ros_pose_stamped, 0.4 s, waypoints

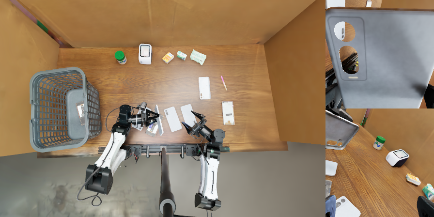R 208 -141 206, 67 74 -11, 71 -57 42, 81. L 207 43 195, 9 -97 -21, 26 -18 95, 81. Camera 141 1 1019, 15 0 -99, 0 -100 0
right_pose: {position: {x: 0.2077, y: -0.1415, z: 0.2061}, orientation: {x: -0.600, y: -0.444, z: -0.652, w: 0.132}}
right_gripper: {position: 0.0810}
left_pose: {position: {x: 0.2067, y: 0.0432, z: 0.1954}, orientation: {x: 0.767, y: 0.128, z: -0.048, w: 0.627}}
left_gripper: {position: 0.0812}

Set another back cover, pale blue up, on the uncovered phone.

right_pose: {position: {x: 0.2199, y: -0.1809, z: 0.1903}, orientation: {x: -0.729, y: -0.301, z: -0.611, w: 0.074}}
right_gripper: {position: 0.0668}
left_pose: {position: {x: 0.2099, y: 0.0463, z: 0.1884}, orientation: {x: 0.810, y: 0.088, z: 0.012, w: 0.580}}
left_gripper: {position: 0.0766}
